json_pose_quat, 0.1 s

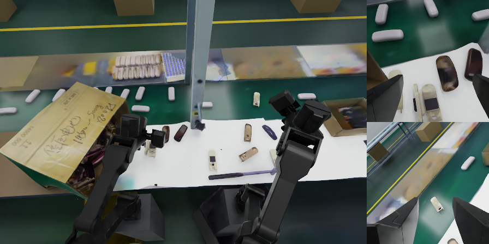R 221 -357 374, 82 -46 -34, -58 -64 -51, 32. L 272 157 198, 74 -19 -65, -26 -97 -1, 65. Camera -154 27 894, 55 -3 -84, -5 -100 0
{"right": {"position": [0.221, -0.357, 0.374], "rotation": [0.018, -0.700, 0.427, -0.572], "gripper": 0.032}, "left": {"position": [0.272, 0.157, 0.198], "rotation": [0.052, 0.900, -0.120, 0.416], "gripper": 0.065}}

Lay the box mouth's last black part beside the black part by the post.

{"done": true}
